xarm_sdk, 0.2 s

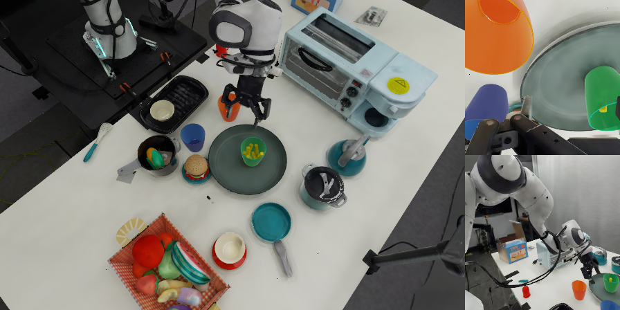R 616 6 100, 14 -43 -89, 97 23 4, 87. Camera 926 -401 880, -29 35 -89, 76 66 1
arm.set_servo_cartesian([616.2, 6.5, 99.9, 177.2, 26.5, 101.8])
arm.set_gripper_position(846)

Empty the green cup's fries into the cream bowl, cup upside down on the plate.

arm.set_servo_cartesian([655.3, 8.3, 99.9, 178.1, 38.0, 102.8])
arm.set_gripper_position(850)
